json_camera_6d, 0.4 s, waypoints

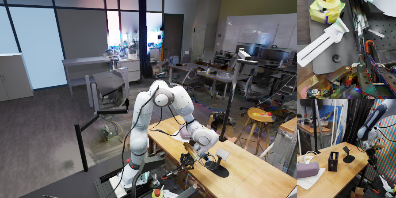R 218 480 1153, -66 73 18, -37 -53 76, 10. Camera 1020, 0 -92 -40
{"arm": {"position": [0.218, 0.480, 1.153], "rotation": [-0.656, -0.432, -0.620, -0.374, -0.527, 0.763], "gripper": 0.010}}

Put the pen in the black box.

{"arm": {"position": [0.218, 0.333, 1.139], "rotation": [-0.638, 0.122, -0.761, -0.662, -0.592, 0.460], "gripper": 0.000}}
